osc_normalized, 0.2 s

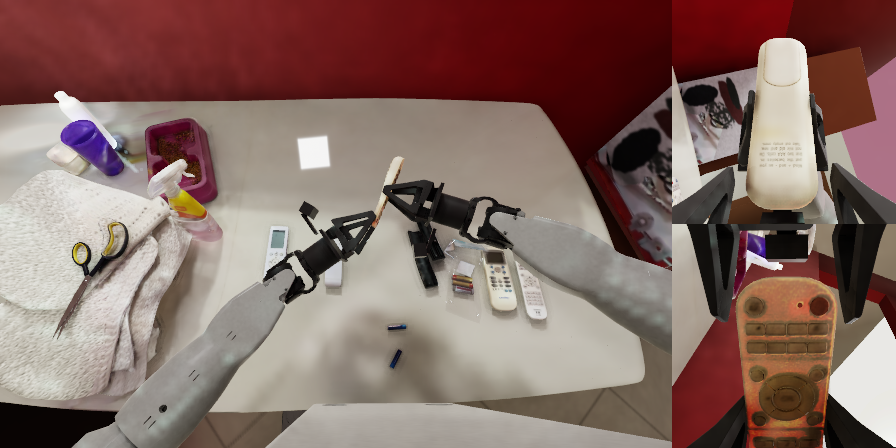R 494 -46 254, 37 93 -5, -28 17 95, 44. L 445 -9 234, 51 -81 29, -29 16 95, 60. Base. Head 0 65. Camera 161 58 810, 43 0 -90, 0 -100 0

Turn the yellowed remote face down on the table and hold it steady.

[0.000, 0.000, 0.000, 0.000, 0.000, 0.000, 1.00, 0.009, -0.016, -0.003, 0.000, 0.000, 0.000, -0.32, 0.000, 0.000, 0.000, 0.000, 0.000]
